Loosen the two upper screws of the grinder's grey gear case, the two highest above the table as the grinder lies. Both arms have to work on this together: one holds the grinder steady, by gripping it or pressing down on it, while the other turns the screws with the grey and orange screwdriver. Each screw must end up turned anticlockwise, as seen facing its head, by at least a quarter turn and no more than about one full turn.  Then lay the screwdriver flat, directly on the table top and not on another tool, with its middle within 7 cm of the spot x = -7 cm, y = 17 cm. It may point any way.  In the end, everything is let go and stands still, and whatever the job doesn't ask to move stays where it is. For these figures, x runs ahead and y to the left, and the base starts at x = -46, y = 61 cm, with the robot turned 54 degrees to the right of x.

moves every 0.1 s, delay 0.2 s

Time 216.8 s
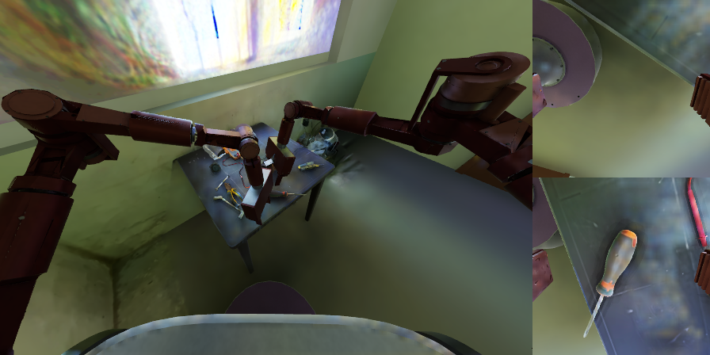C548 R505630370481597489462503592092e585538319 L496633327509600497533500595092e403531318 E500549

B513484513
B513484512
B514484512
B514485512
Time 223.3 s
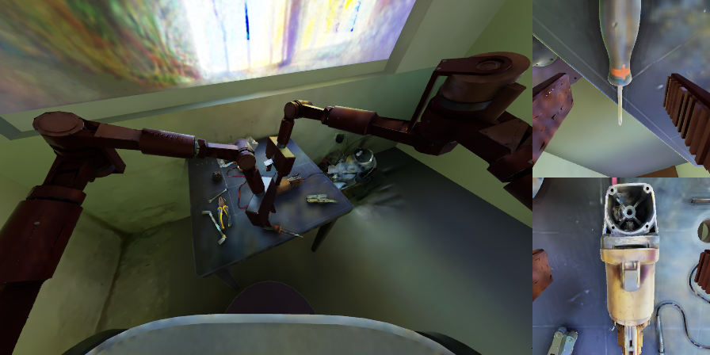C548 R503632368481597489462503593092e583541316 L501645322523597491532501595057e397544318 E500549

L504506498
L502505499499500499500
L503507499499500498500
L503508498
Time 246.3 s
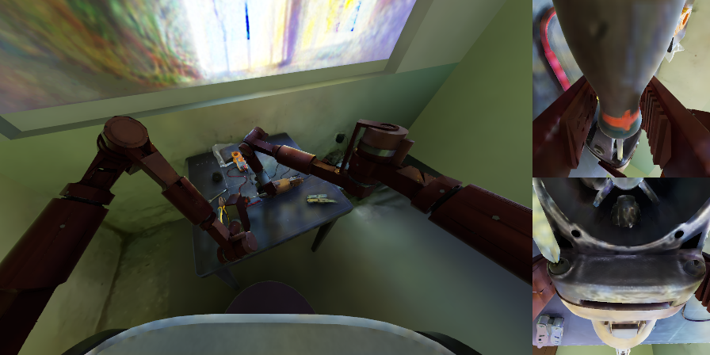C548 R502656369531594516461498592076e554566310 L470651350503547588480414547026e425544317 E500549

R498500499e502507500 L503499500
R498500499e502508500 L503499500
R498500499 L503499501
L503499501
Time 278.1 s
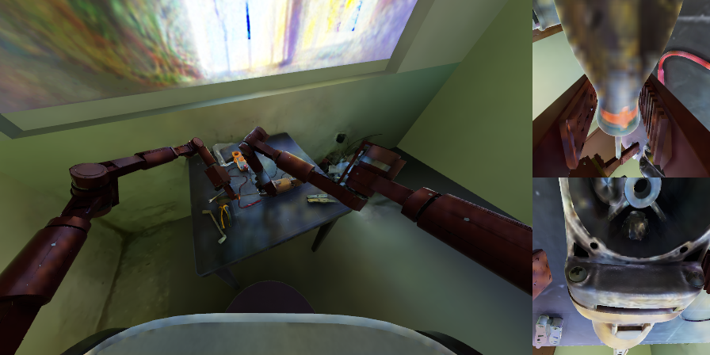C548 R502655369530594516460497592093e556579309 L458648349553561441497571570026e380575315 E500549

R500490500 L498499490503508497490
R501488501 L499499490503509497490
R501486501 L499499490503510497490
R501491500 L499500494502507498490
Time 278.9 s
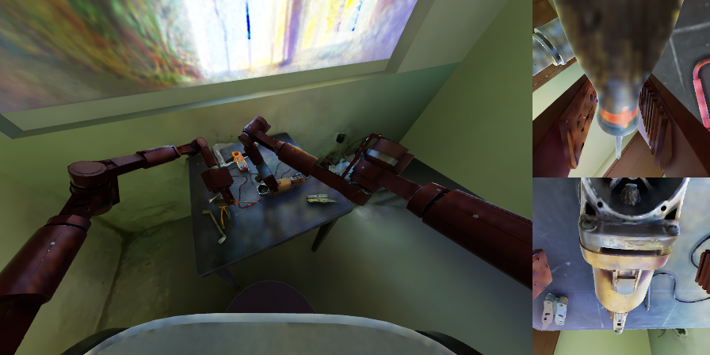C548 R503645370530594516460497592093e557575310 L456647342543562434521565573026e381573316 E500549

R504492502 L500501496502506498490
R506492502 L501500496502505498490
R508490502 L501501495502506498490
R508490503 L501501495502507498490
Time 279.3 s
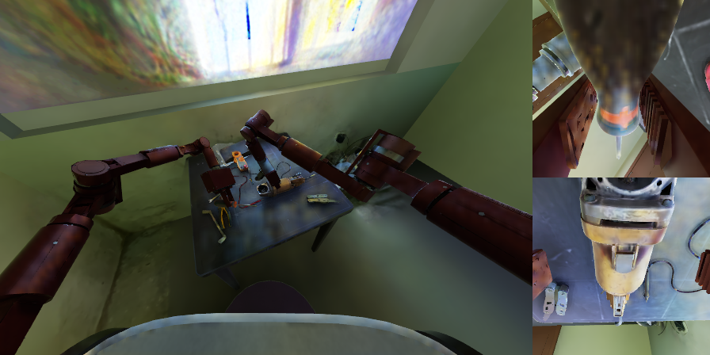C548 R506641371530594516460497592093e560574312 L456647340538563432530561573026e383573316 E500549

R508490504 L501501495502507498490
R508490503 L501501495502506498490
R508490503 L501501495502506498490
R508490504 L501501495502507498490
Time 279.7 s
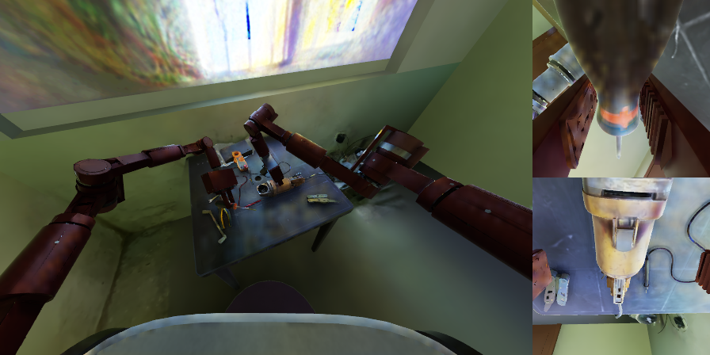C548 R510635373530594516460497592093e563572313 L457647338533564430540557571026e385573317 E500549

R508490503 L501501495502507498490
R509490503 L501502495502506498490
R508490503 L501502495502506498490
R508490503 L501501495502507498490
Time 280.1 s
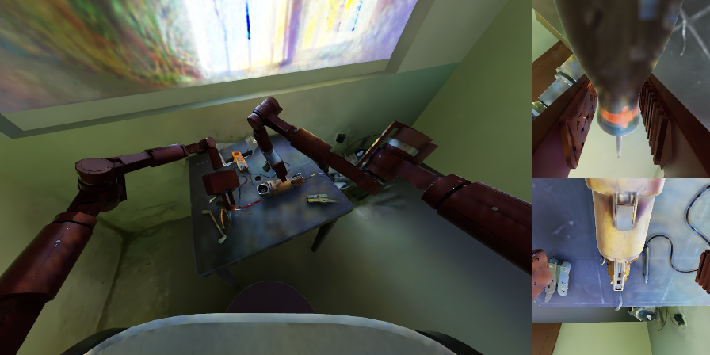C548 R513632374530594516460497592093e566570314 L457648336528565429548554569026e386572317 E500549

R508490504 L501501495502507498490
R508490504 L501501495502506498490
R508490503 L501501495502506498490
R508491503 L501501496501507498490
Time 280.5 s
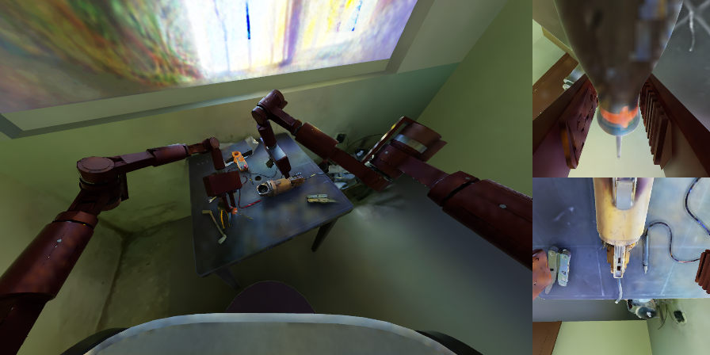C548 R516627375530594516460497592093e569568315 L457648334523566429557550565026e387571317 E500549

R505495502 L501502493503511496490
L502503489505515495490
L502502488505516495490
L502502488505516495490
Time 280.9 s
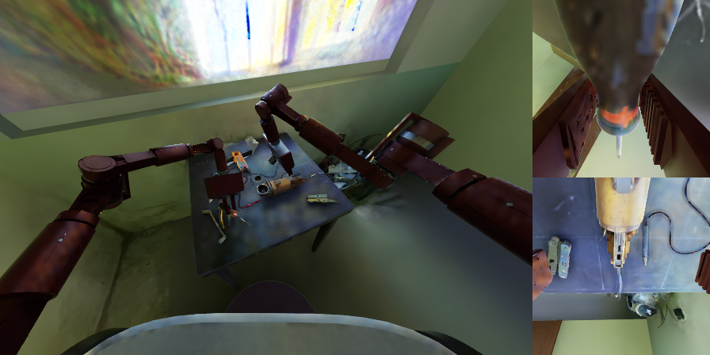C548 R518624376530594516460497592093e571567316 L458649331516568429569544558026e389570318 E500549

L502503488505516494490
L502503489505516494490
L502502489505516495490
L502502488505517495490
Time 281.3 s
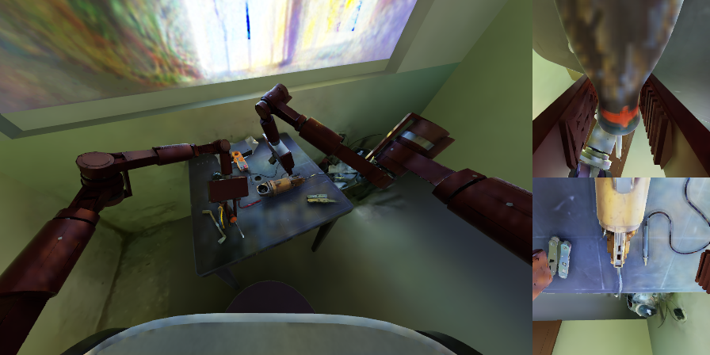C548 R518624376530594516460497592093e571567316 L459650326505573432585533542026e390568318 E500549

L503502488506517494490
L502502489506516494490
L502503489505516495490
L502503489505516495490
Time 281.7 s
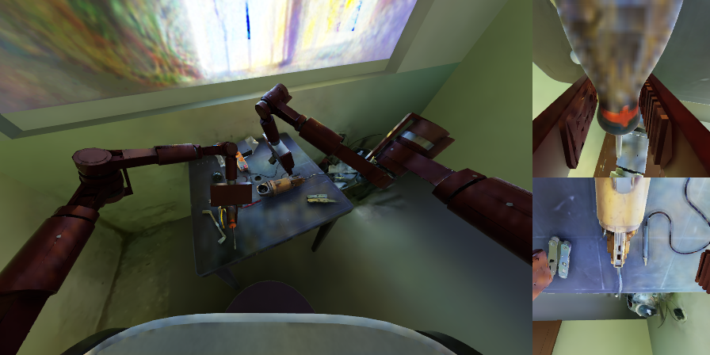C548 R523628374530594517460497591093e575571314 L464654317494579439596522518026e395569316 E500549

L502502489505516495490
L502502489505516494490
L502503489505516494490
L503503489505517495490
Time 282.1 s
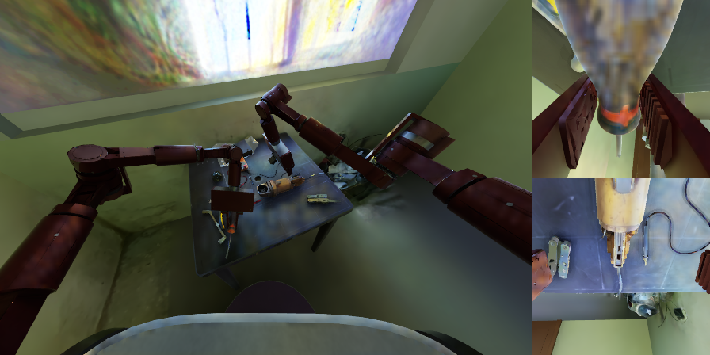C548 R523628374530594517460497591093e575571314 L465655312486584448599513495026e395567316 E500549

L502504490506517495490
L502505492506516494490
L502507493503512496490
L501509495502507498490
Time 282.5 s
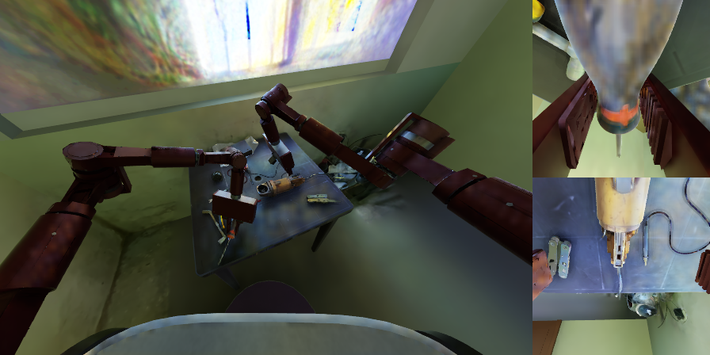C548 R523628374530594517460497591093e575571314 L466657307482590460595506470026e395565316 E500549

L501510495502506498490
L501509496502506498490
L501508497501505498490
L501507497501504498490
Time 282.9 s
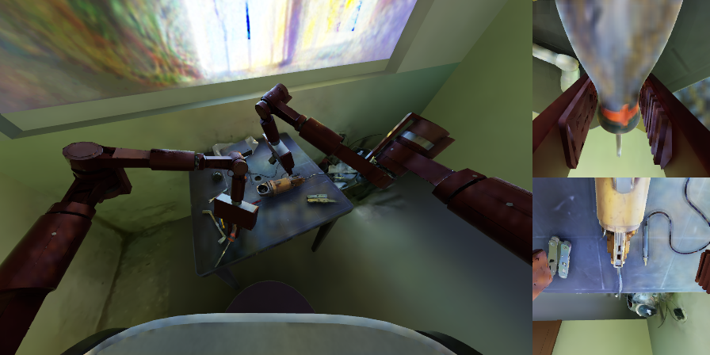C548 R523628374530594517460497591093e575571314 L467660306481591464592504462026e395565316 E500549

L501504498
L500504499500502500490
L500506499501502500490
L501506499501502499490
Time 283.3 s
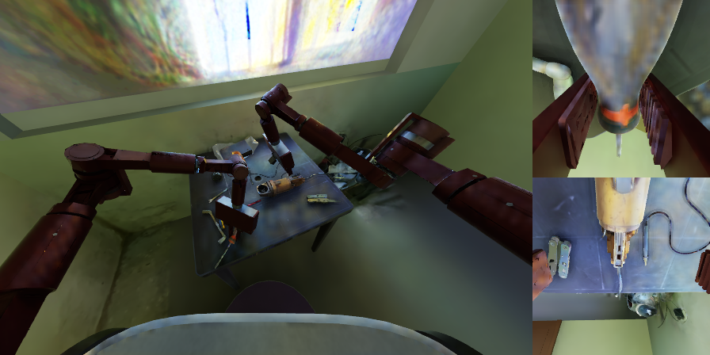C548 R523628374530594517460497591093e575571314 L467662305481592466590503457026e395566316 E500549

L500505499
L500504499500501500490
L500504499500501500490
L500504499500501499490
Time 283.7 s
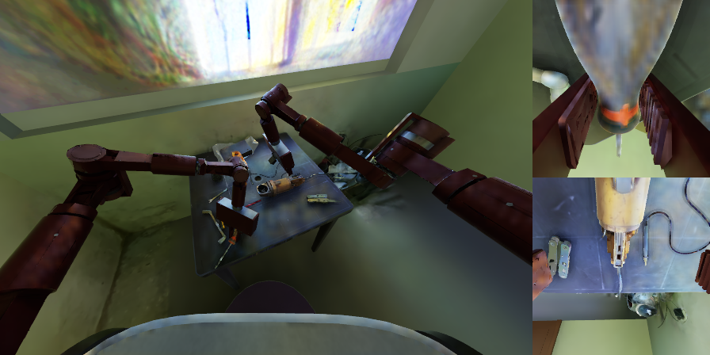C548 R523628374530594517460497591093e575571314 L467664305481593468589502455026e395567316 E500549

L500504499500501499490
L500503499501501500490
L501503499501501500490
L501503500
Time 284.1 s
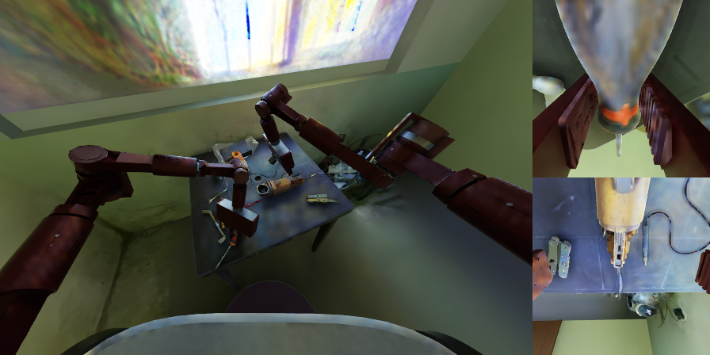C548 R523628374530594517460497591093e575571314 L467666305481593469588502453026e395568316 E500549

L500503500
L500503499
L500503500
L500504500
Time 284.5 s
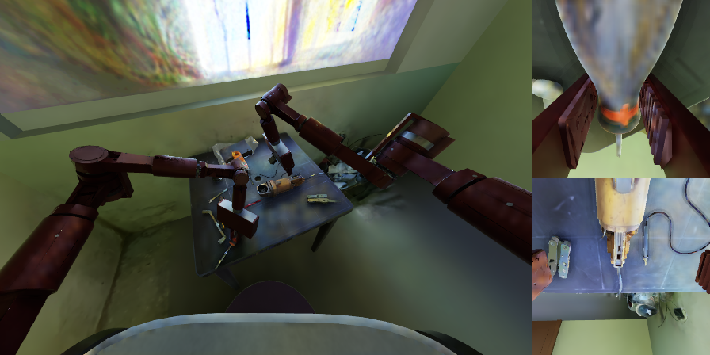C548 R523628374530594517460497591093e575571314 L467667305481593469588502452026e395568316 E500549

L500504499
L500503499
L500502500
hold
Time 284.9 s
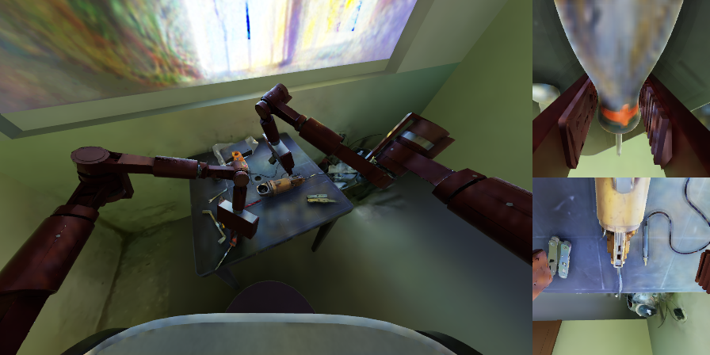C548 R523628374530594517460497591093e575571314 L467668304481593469588502453026e395568316 E500549

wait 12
L500501500500501500523
L500501500500501500523
L500501499500500500513
hold
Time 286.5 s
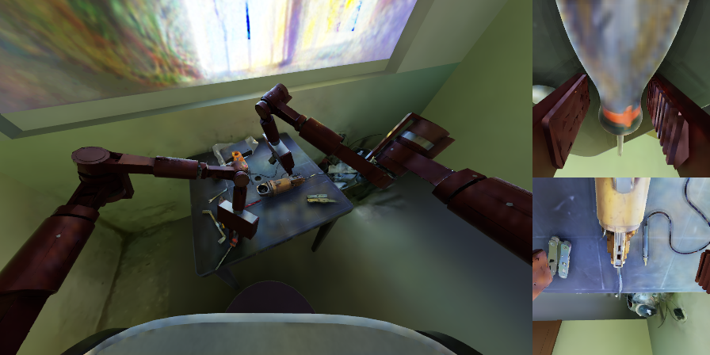C548 R523628374530594517460497591093e575571314 L467668305481593469588502452049e396568316 E500549

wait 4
L500495500
L500489500
L500487500
L501487500
L501487501
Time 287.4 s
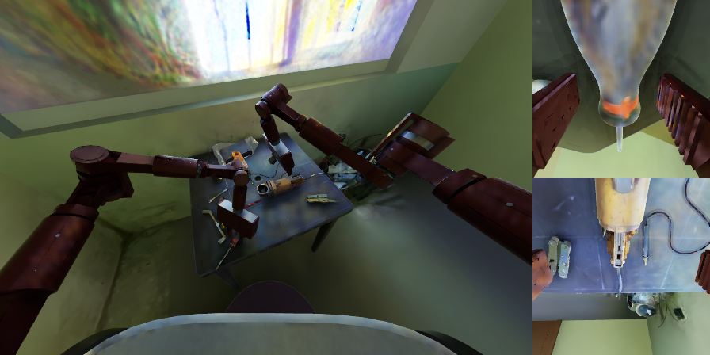C548 R523628374530594517460497591093e575571314 L467665304481593469587502451049e395567316 E500549

L500486501
L500488501
L501488501
L501487501
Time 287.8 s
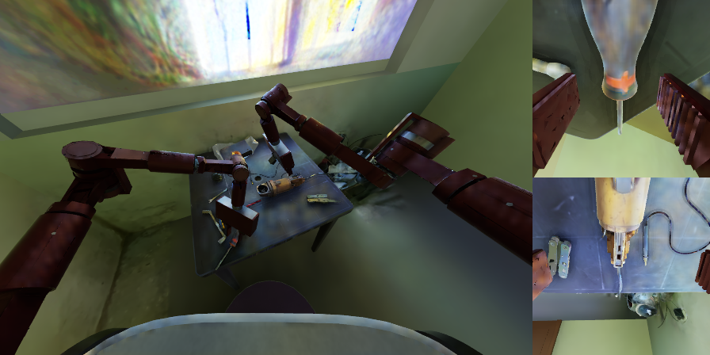C548 R523628374530594517460497591093e575571314 L467660305481593469587502451049e395564316 E500549

L501487501
L501487501
L501486501
L501487501
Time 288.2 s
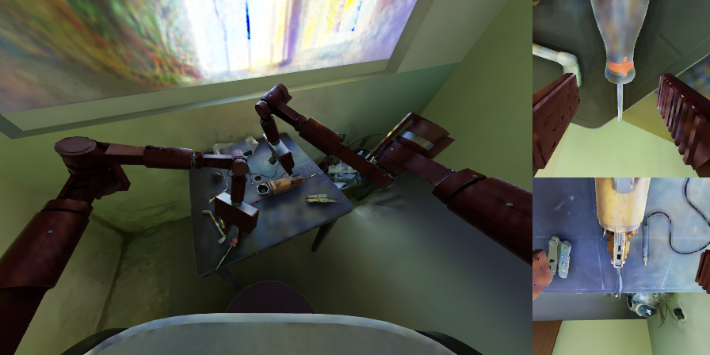C548 R523628374530594517460497591093e575571314 L468654305481593469587502452049e395561316 E500549

L500488501
L500487501
L501486502
L501487502
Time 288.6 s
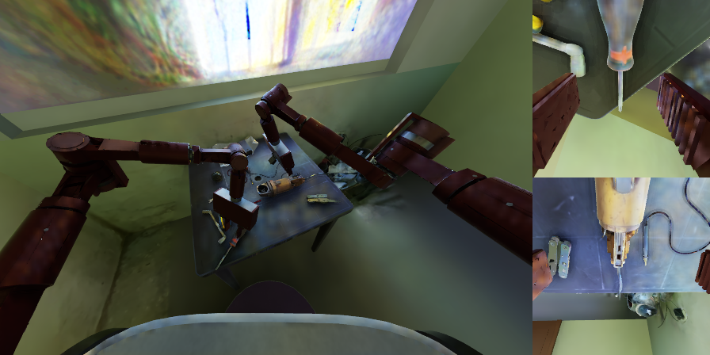C548 R523628374530594517460497591093e575571314 L468648306481593469587502451049e394558315 E500549

L501487501
L501488501
L501494501
hold
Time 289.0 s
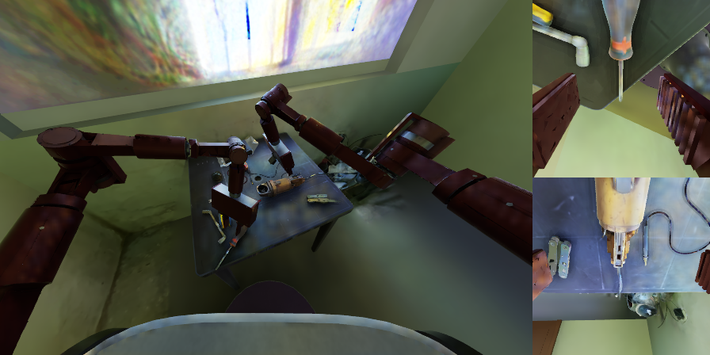C548 R523628374530594517460497591093e575571314 L468643306481593469587502451049e394555315 E500549

hold
hold
hold
hold
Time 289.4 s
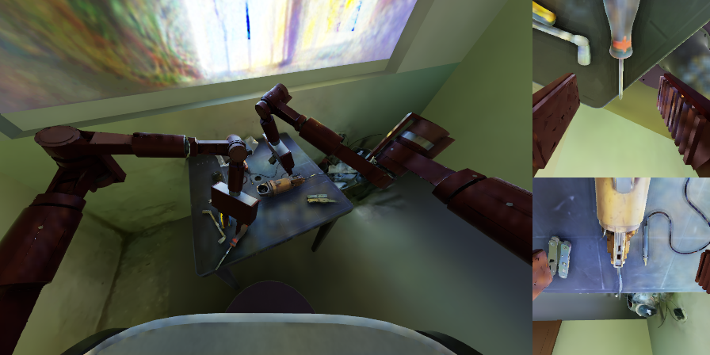C548 R523628374530594517460497591093e575571314 L468642306481593469588502452049e394554315 E500549

hold
hold
hold
hold
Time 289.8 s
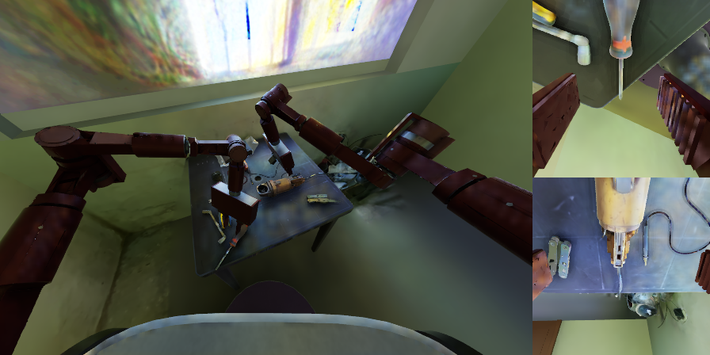C548 R523628374530594517460497591093e575571314 L468642306481593469588502452049e394554315 E500549

hold
hold
hold
hold
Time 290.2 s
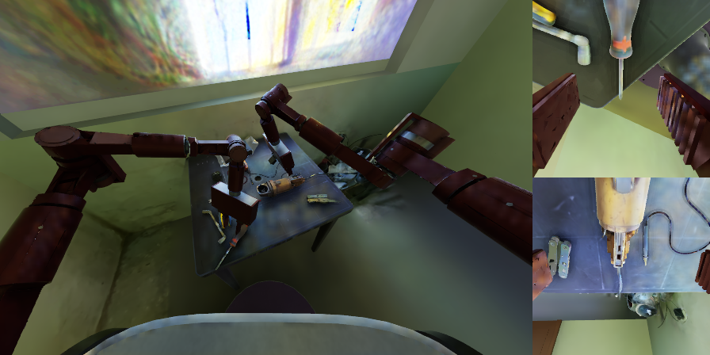C548 R523628374530594517460497591093e575571314 L468642306481593469588502452049e394554315 E500549

done
